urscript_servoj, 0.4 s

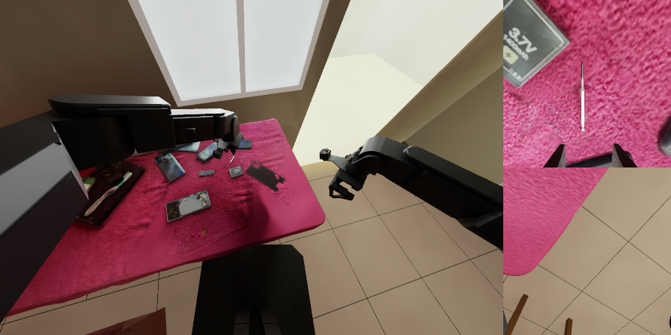R joints -28 54 48 -109 -55 10 87, 436 -273 112, 0 0 -100, 79 -61 0, 99. L joints 66 -19 -98 68 -92 -31 64, 616 107 54, 0 0 -100, 35 94 0, 29. Torso joints 61. Base. Camera 220 24 563, 53 -1 -85, 0 -100 1
servoj([-0.4811, 0.9486, 0.8419, -1.9011, -0.9658, 0.1675, 1.5171]) # right
rq_move(2) # right
servoj([1.1606, -0.3332, -1.7166, 1.1887, -1.6010, -0.5365, 1.1107]) # left
rq_move(181) # left
set_torso([0.061])
set_base([0.000, 0.000, 0.0000])

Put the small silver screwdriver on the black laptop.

servoj([1.1281, -0.3192, -1.7159, 1.1613, -1.5995, -0.5168, 1.0848]) # left
rq_move(179) # left
set_base([0.000, 0.000, 0.0005])
